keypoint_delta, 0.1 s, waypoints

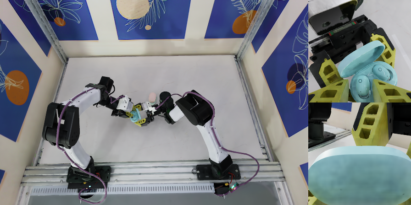R -110 882 443, -94 2 -34, -34 -19 92, 58. L -119 848 454, 78 62 -9, -24 15 -96, 23. Camera 961, -1 86 52, 100 1 0

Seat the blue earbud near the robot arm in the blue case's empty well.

R498500498487492537514508464 L502499500499502494502501502
